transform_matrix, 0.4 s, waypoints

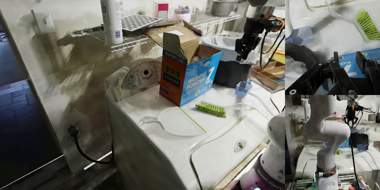R 332 -260 256, 2 1 -100, 14 99 2, 34. Camera 9 529 559, 66 -47 -58, -58 -81 0
matrix: -0.989 0.144 0.024 0.332 0.145 0.989 0.013 -0.260 -0.022 0.016 -1.000 0.256; gripper: 0.034

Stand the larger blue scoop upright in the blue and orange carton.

matrix: -0.991 -0.010 0.135 0.288 -0.024 0.995 -0.101 -0.309 -0.133 -0.103 -0.986 0.212
